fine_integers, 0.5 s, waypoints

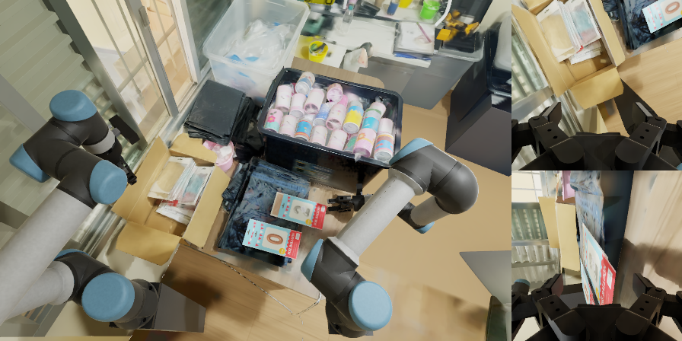R 467 -380 95, 0 97 -26, 0 -26 -97, 85. L 326 352 621, 1 1 -100, -66 -75 -2, 85. Camera -81 -48 1362, 50 1 -87, 3 -100 0
46721,-38037,9481,-18352,40,32,8489,32649,35175,62059,-29209,11107,-60,8492

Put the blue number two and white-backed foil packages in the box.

46792,-32977,8097,-18339,-762,647,8100,32641,35179,62045,-29208,11107,-54,8493
